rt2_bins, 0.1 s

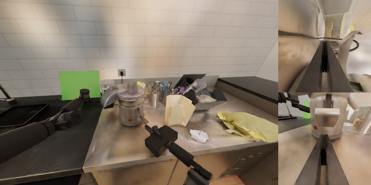R 529 40 80, 65 73 -21, 74 -67 1, 0. L 815 318 82, 70 -67 -26, 18 -19 97, 0. Base. Head 11 28. Camera 141 15 540, 86 17 -48, 20 -98 1

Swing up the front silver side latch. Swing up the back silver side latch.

0 130 129 129 128 127 128 255 129 126 127 128 127 127 255 128 128 128 128 128
